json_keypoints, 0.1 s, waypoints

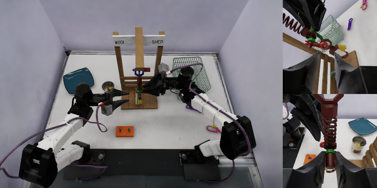R 259 -10 292, -4 100 -1, 100 4 -1, 16. L 226 77 265, 4 -100 -1, -71 -2 -70, 28. Camera -165 14 956, 51 -1 -86, 0 -100 1
{"right": {"points": [263.7, -129.8, 293.3, 241.4, -10.5, 292.2, 277.4, -9.2, 292.1]}, "left": {"points": [221.4, 197.0, 265.9, 208.9, 76.6, 248.1, 242.9, 77.6, 281.7]}}

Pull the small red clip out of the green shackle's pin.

{"right": {"points": [262.9, -130.2, 292.9, 249.3, -10.5, 291.8, 269.3, -9.9, 291.6]}, "left": {"points": [223.6, 196.5, 272.7, 206.8, 75.4, 268.9, 253.0, 78.0, 280.0]}}
